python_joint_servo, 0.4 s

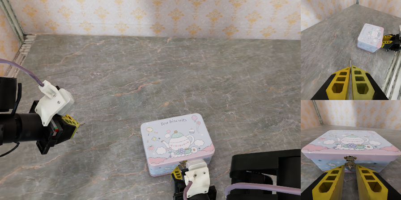R joints 77 111 8 77 56 22, 196 -72 38, 92 30 -25, 31 -95 1, 22. L joints -1 49 38 -38 34 32, 231 193 170, 50 -60 -62, -77 -64 0, 0. Camera -98 -19 697, 62 6 -78, 7 -100 -2
right.servo_j([1.339, 1.941, 0.148, 1.342, 0.977, 0.377])
right.gripper.move(0.022)
left.servo_j([-0.020, 0.860, 0.665, -0.655, 0.600, 0.565])
left.gripper.move(0.000)

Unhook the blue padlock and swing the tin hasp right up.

right.servo_j([1.304, 1.527, 0.246, 0.590, 0.860, 0.580])
right.gripper.move(0.018)
